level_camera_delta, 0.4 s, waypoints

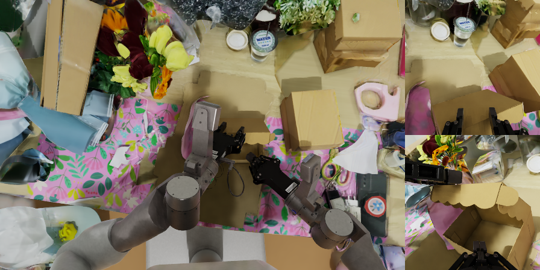R 122 889 163, -69 23 69, 71 41 57, 0. L 70 802 213, 44 58 68, 90 -29 -33, 38. Camera 973, 0 97 24, 100 0 0

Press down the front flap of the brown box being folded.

R505494494498500499500 L484525474499505497499
